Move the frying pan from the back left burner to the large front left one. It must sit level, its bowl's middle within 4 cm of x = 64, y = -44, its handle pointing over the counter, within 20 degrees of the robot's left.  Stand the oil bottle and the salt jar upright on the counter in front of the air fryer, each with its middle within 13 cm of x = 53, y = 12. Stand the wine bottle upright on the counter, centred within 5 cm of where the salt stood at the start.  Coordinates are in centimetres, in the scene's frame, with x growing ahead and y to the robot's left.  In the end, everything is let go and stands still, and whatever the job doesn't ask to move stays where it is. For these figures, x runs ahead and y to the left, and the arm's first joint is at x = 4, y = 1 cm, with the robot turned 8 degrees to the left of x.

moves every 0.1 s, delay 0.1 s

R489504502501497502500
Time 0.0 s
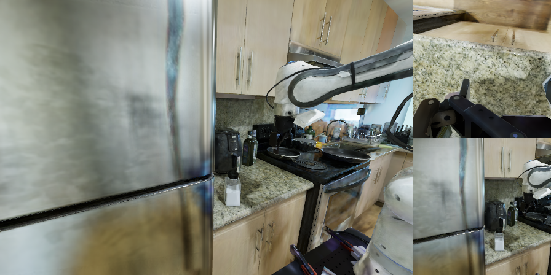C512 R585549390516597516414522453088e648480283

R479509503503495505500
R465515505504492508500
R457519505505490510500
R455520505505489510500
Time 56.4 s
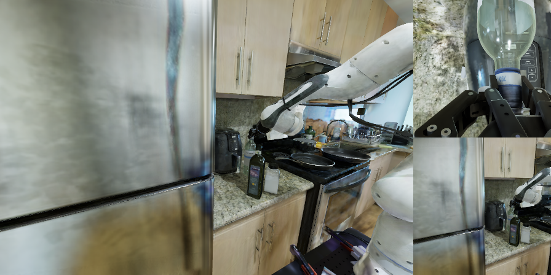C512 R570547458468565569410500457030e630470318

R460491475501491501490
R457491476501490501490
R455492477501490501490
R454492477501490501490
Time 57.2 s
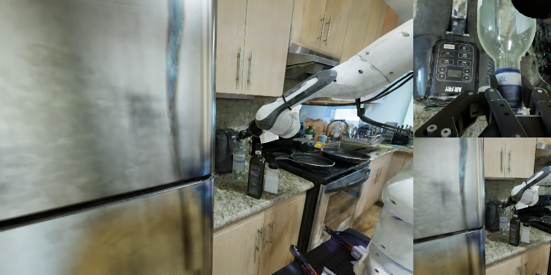C512 R547547442456565562419501441030e631470315

R465490463500490501490
R469491460500490501490
R475491455500490501490
R479491452500490501490
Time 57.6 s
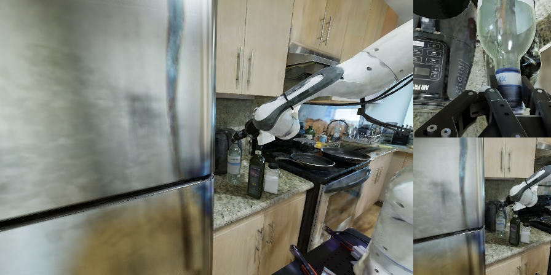C512 R538547432450565557425501434030e633470313

R483491451500490501490
R487491451500490501490
R489491451499491501490
R492492455499491501490
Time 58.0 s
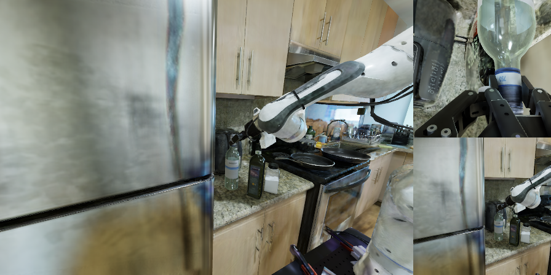C512 R532547418445565553431501427030e637471308

R493492458499492501490
R494498467499493502490
R495503474499494502490
R496507484500496501490
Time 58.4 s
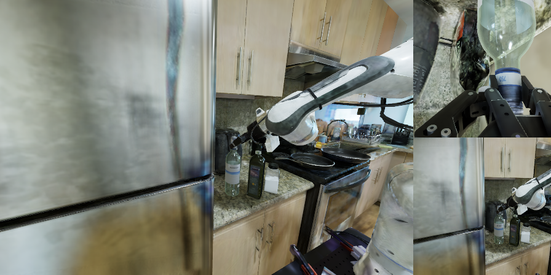C512 R531548407442565549436501423030e643472303

R496508492
R496507498
R494507501
R492507503
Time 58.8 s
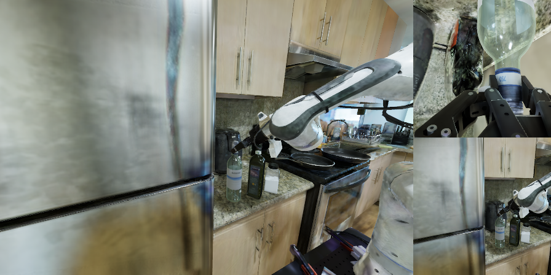C512 R532552403441565547438501422030e645472305

R491508504
R490508504
R490506504
R490504503
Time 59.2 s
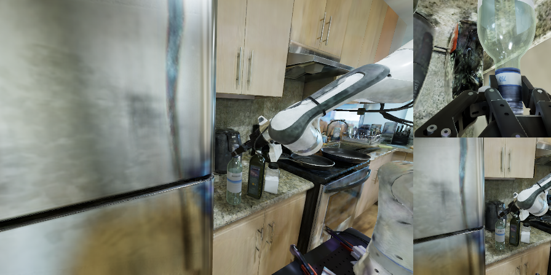C512 R533557403441565547438501422030e646471311

R490503503
R491502503
R491503503
R491503502
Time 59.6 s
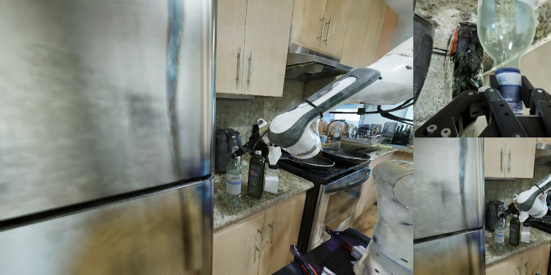C512 R532559403441565548438500422030e645471316

R492503502
R492503501
R492503501
R492503501
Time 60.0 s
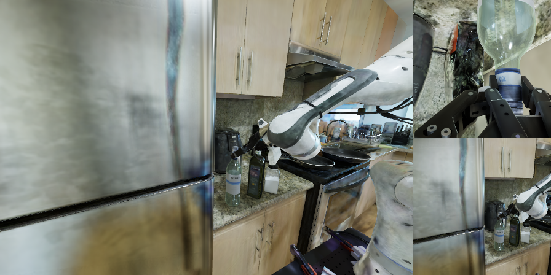C512 R532559403440564548437500422030e646470318

R492503501
R493503502
R494503502
R496503502
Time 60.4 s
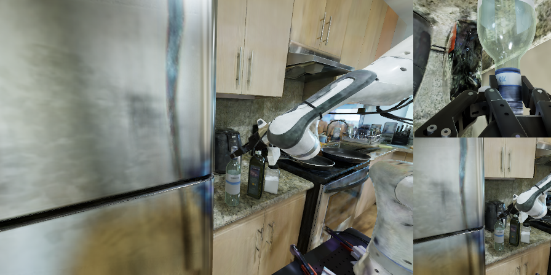C512 R531559403440564548439501421030e645470319

R497503501
R499503500
R500503500
R500503499
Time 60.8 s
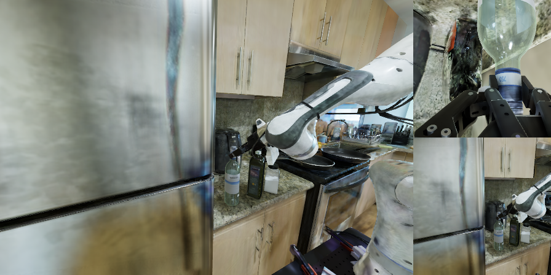C512 R530559404440564548439501421030e644470319

R501503499
R501503499499500500540
R501503499499500500540
R501503498499500500540
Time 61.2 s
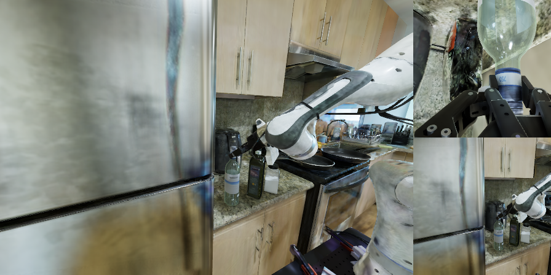C512 R530559404440564548438501421035e644470320

R501501498499500500533
R507493494499499500525
R512486490500499501516
R524472481500499501510
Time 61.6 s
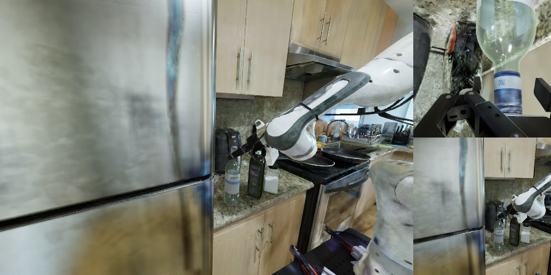C512 R530560404440565548438501421069e644470318

R534460473
R536457473500499501508
R536458476501500501506
R532467480501500500509e528533423
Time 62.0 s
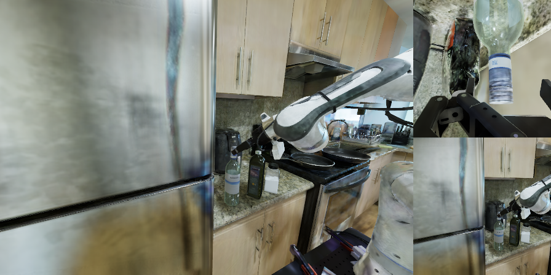C512 R534551399439565546439499421079e650473303

R526476484
R520484489501501499505
R515489492
R511495494
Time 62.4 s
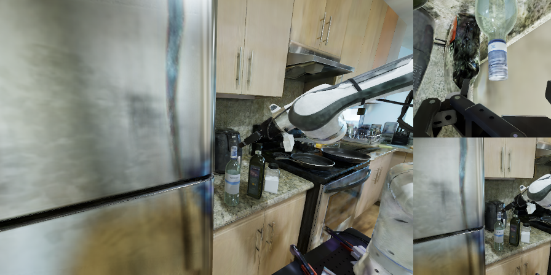C512 R540542396438564547439499421087e656480288

R509499496
R507501497
R506501498
R506501498
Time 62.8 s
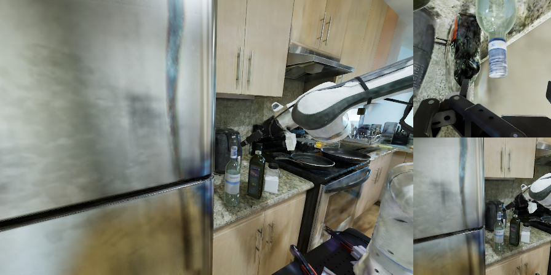C512 R541541395438563547439499421088e657482285

R506501498
R505500498
R504500498
R502499498
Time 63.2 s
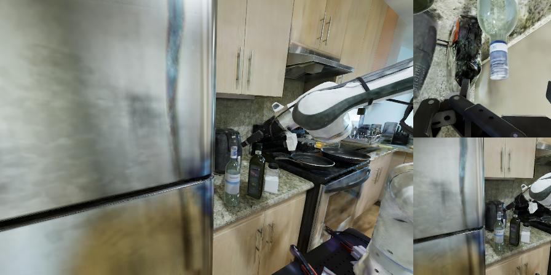C512 R542542395439564547439500421088e657482283

hold
hold
hold
hold
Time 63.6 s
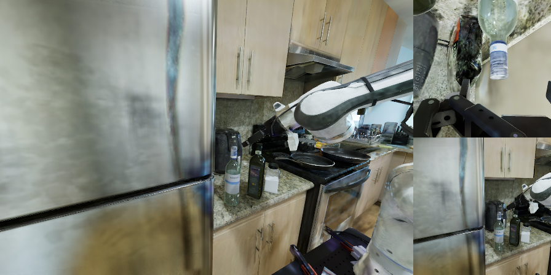C512 R542541394440564548438500421088e657483282

hold
hold
hold
hold
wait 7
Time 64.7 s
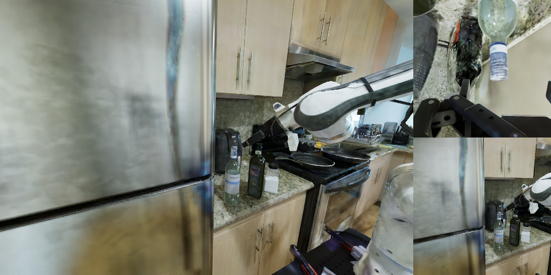C512 R542542394440564547438500421088e657483282

hold
hold
hold
hold
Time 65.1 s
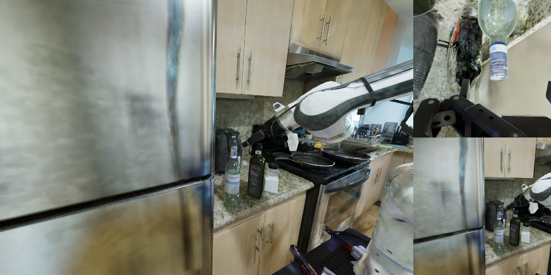C512 R542542394440564547438500421088e657483282

hold
hold
hold
hold
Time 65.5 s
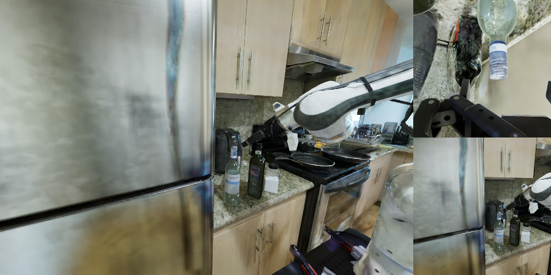C512 R542541394440564547439500421088e657483282

done
